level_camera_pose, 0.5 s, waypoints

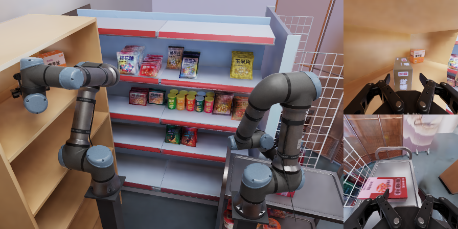R 638 1044 1069, 69 70 -19, -27 -1 -96, 87. L -642 517 1042, -52 19 83, 85 0 53, 88. Camera 1272, 0 54 84, 100 0 0
R660761517569570481473499404087 L339629510448519583585500553088

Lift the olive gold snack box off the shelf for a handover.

R660761517568570481473499404088 L331642521444519580582500557087
